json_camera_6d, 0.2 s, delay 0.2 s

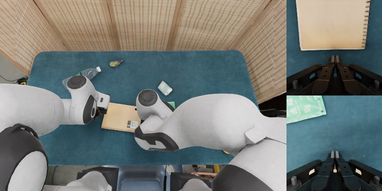R 16 131 846, 0 38 93, -13 92 -38, 1. L -242 95 851, 0 44 90, -13 89 -44, 1. Camera 867, 0 -37 -93
{"right": {"position": [0.016, 0.131, 0.846], "rotation": [0.992, 0.119, -0.049, -0.129, 0.918, -0.375], "gripper": 0.001}, "left": {"position": [-0.242, 0.095, 0.851], "rotation": [0.992, 0.116, -0.053, -0.127, 0.889, -0.441], "gripper": 0.001}}

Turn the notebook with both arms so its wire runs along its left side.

{"right": {"position": [0.015, 0.134, 0.854], "rotation": [0.991, 0.122, -0.049, -0.131, 0.918, -0.374], "gripper": 0.000}, "left": {"position": [-0.241, 0.100, 0.863], "rotation": [0.991, 0.120, -0.057, -0.132, 0.886, -0.445], "gripper": 0.000}}
